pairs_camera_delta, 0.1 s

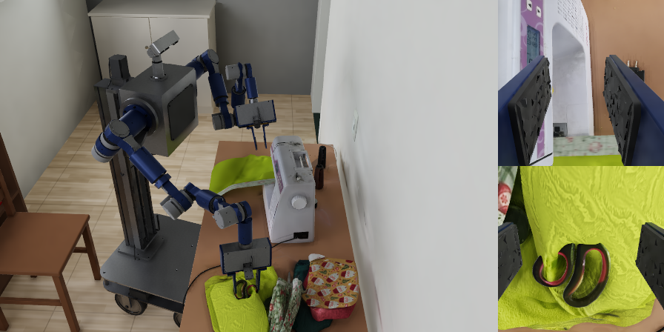R -8 387 1497, 1 86 51, -98 12 -18, 66. L 48 -79 1847, 17 98 7, -99 16 6, 31. Camera 1309, 0 -83 -56

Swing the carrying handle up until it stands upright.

R: position x=-1 y=+2 z=+3 rotation rx=-0.2 ry=-0.3 rz=+0.0 grip=+1 | L: position x=+33 y=-11 z=-8 rotation rx=-0.7 ry=-0.1 rz=-0.3 grip=+1
